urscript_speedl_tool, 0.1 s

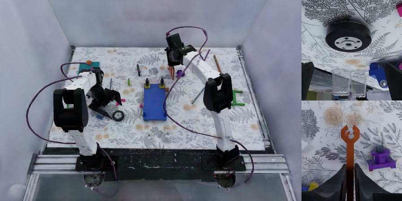R 112 819 726, -10 75 65, 98 -4 19, 8. L -202 876 455, 22 97 -14, 52 0 85, 87. Camera 937, -1 86 50, 100 1 0

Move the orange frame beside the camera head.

speedl(in_tool([-0.008, -0.006, 0.024, 0.00, 0.00, 0.00]), a=5) # right
rq_move(255) # right
speedl(in_tool([-0.001, -0.003, 0.002, 0.00, 0.00, 0.00]), a=5) # left
rq_move(11) # left
